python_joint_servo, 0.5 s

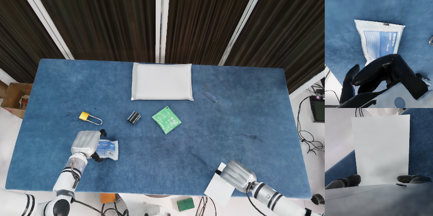R joints 51 -77 -37 -95 -82 71 -29, 275 -250 18, -16 4 -99, 57 82 -6, 61, tips -20 86 129, -31 137 143, -33 83 89, -45 83 72, -61 80 64. L joints -47 -77 6 -110 30 69 31, 369 248 46, -1 -41 -91, 100 1 -1, 85, tips 4 78 137, 15 149 145, 23 84 90, 37 81 75, 53 79 68. Camera 199 32 885, 39 -1 -92, 4 -100 3
right.servo_j([0.889, -1.342, -0.647, -1.659, -1.425, 1.248, -0.499])
right.gripper.move(0.061)
right.move_thumb(-0.020, 0.086, 0.129)
right.move_index(-0.031, 0.137, 0.143)
right.move_middle(-0.033, 0.083, 0.089)
right.move_ring(-0.045, 0.083, 0.072)
right.move_little(-0.061, 0.080, 0.064)
left.servo_j([-0.821, -1.351, 0.099, -1.918, 0.521, 1.209, 0.534])
left.gripper.move(0.085)
left.move_thumb(0.004, 0.078, 0.137)
left.move_index(0.015, 0.149, 0.145)
left.move_middle(0.023, 0.084, 0.090)
left.move_ring(0.037, 0.081, 0.075)
left.move_little(0.053, 0.079, 0.068)

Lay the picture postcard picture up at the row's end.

right.servo_j([0.851, -1.398, -0.625, -1.614, -1.425, 1.281, -0.598])
right.gripper.move(0.052)
right.move_thumb(-0.019, 0.089, 0.126)
right.move_index(-0.031, 0.133, 0.143)
left.gripper.move(0.091)
left.move_thumb(0.004, 0.079, 0.136)
